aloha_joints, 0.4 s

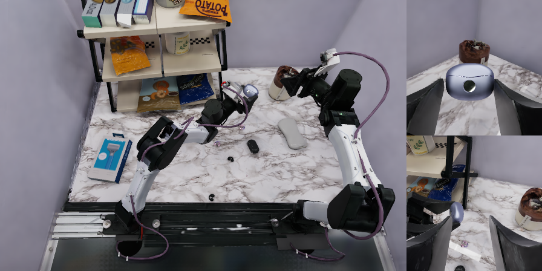R joints -7 72 64 2 -34 6, 409 -253 331, 88 46 -9, 44 -88 -19, 50. L joints -43 128 79 65 6 -5, 452 -136 202, 64 -72 26, -76 -65 5, 63. Camera -184 54 959, 50 -1 -86, -1 -100 1
[-0.747, 2.234, 1.376, 1.133, 0.098, -0.092, 0.60, -0.120, 1.264, 1.114, 0.042, -0.601, 0.112, 0.48]

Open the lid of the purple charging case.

[-0.778, 2.346, 1.558, 1.313, 0.136, -0.124, 0.21, -0.078, 1.317, 1.122, 0.170, -0.622, 0.161, 0.47]
